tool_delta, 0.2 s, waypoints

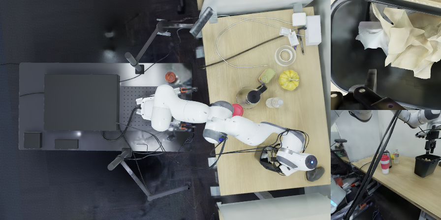R 631 1810 -297, -10 99 -13, 99 8 -11, 88. Camera 1997, -2 100 0, 100 2 0

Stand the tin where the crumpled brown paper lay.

R525493476500501484500
